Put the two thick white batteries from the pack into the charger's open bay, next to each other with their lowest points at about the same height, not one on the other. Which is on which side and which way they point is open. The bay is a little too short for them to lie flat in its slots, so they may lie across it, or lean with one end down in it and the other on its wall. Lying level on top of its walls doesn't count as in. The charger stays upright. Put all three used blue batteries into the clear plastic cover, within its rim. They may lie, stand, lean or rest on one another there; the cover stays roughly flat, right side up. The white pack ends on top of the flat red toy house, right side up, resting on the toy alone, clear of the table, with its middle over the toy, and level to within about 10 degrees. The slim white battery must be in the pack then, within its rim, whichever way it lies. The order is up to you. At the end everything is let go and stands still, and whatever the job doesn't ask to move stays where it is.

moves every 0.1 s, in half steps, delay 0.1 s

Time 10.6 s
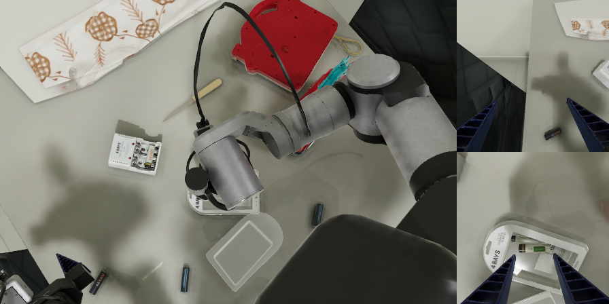C574 R497764305493598516593501536056e558688323 L415725258447559561577503564103e488720179

R500518500e496492504
R501514504
R500516503
R500516500
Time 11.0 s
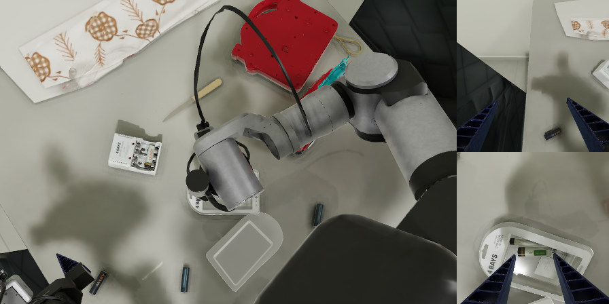C574 R497768305493598516593500537056e558688323 L415725258447559561577503564103e488720179

R500512500
R500506500500498500484
R500502500500498500484
R500502500500498500491
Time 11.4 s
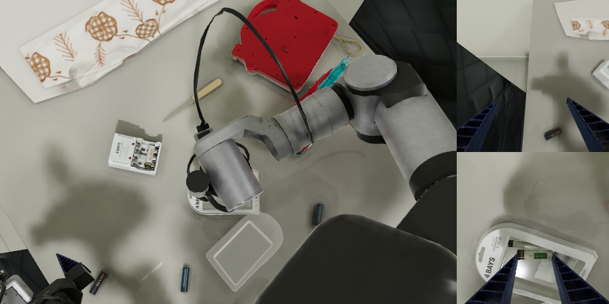C574 R497769305493598516593500537050e558688323 L415725258447559561577503564103e488720179

R500502500500500500492
R500502500500500500492
hold
hold
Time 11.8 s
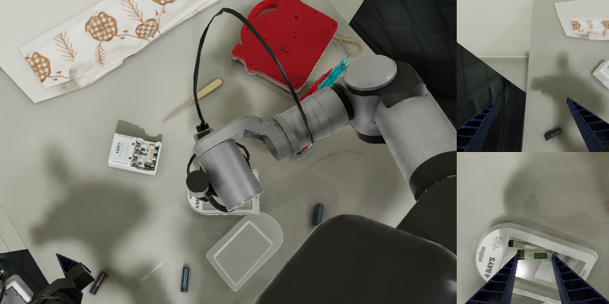C574 R497769305493598516593501537050e558688323 L415725258447559561577503564103e488720179

hold
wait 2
R500478500
R499454501500498500490
R459436515499474501490
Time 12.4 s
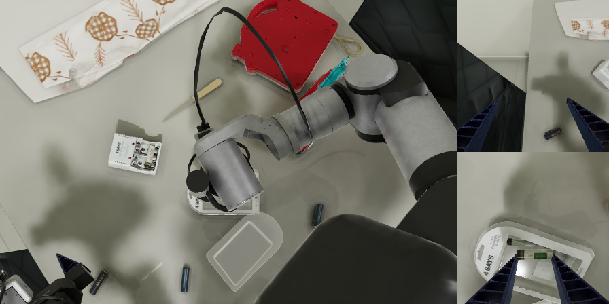C574 R497765305494599516593500538050e556686324 L415725258447559561577503564103e488720179

R426434528500450503490
R402450540500440506490
R399468540500436506490
R399474543503438506490
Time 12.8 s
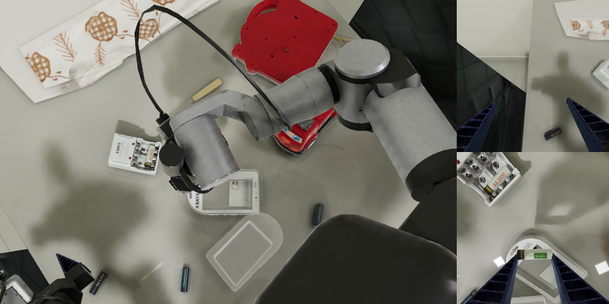C574 R480756311486598510567502574050e548679325 L415725258447559561577503564103e488720179

R401476541504436507490
R406482539506440509490
R412490539507444507490
R433498526504458504490
